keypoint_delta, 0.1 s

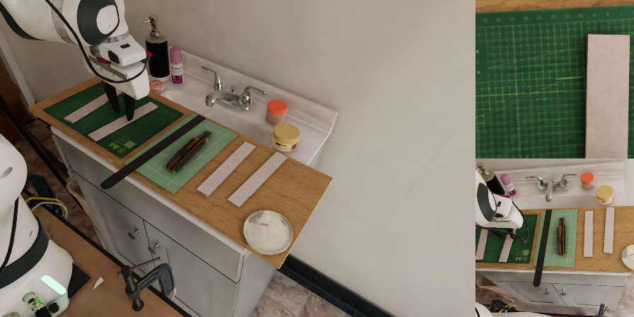R -266 490 658, 0 100 0, 80 0 -60, 47. Camera 533, 5 70 72, 100 -7 0

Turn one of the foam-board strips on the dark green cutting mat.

R502510495504501498496501503
